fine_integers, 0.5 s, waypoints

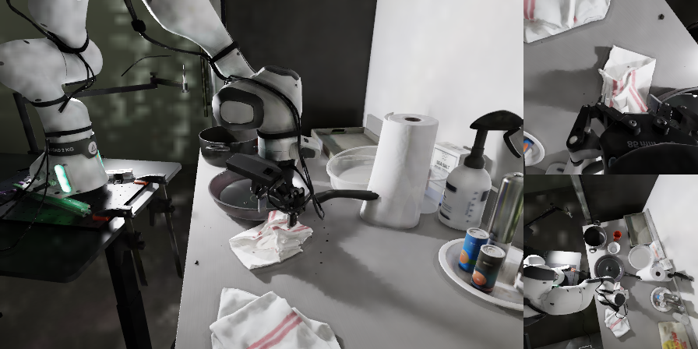R 575 -92 76, -3 2 -100, -82 57 3, 88. Camera 671 -777 503, -17 90 -41, 98 18 -1
57544,-9180,7627,14526,-27674,-399,8833

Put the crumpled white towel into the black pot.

58263,-9578,3287,14634,-27768,-26,8839
